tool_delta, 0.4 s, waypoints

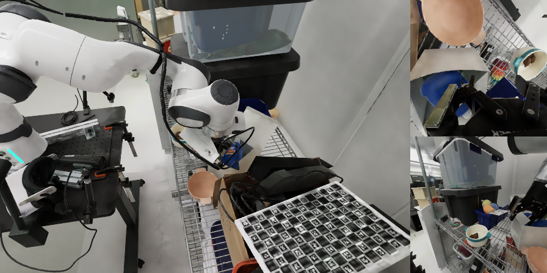R 19 626 567, -8 93 35, -74 -29 61, 78. Camera 776, 0 72 70, 100 0 0

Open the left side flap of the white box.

R494519491498498502501
